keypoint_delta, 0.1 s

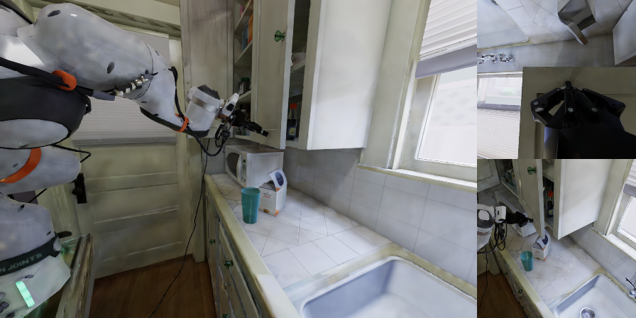R 117 17 675, 89 44 12, -13 0 99, 0. Camera 415, 0 19 98, 100 -1 0

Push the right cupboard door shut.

R530502506499503496497503505
